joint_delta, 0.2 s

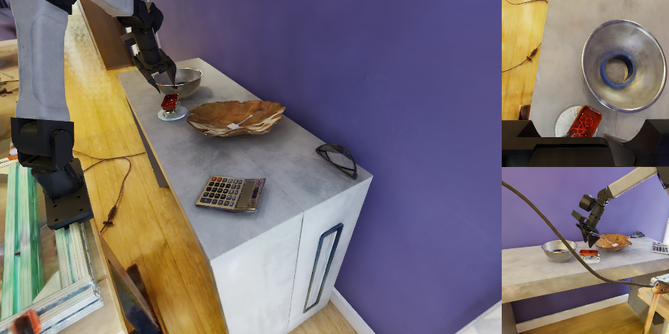R joints 45 123 92 -34 -11 -47, 339 345 100, 16 44 -89, 98 5 20, 54. Camera 118 -530 433, 41 65 -64, 83 -56 -4

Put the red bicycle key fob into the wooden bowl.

R495548583381482338499
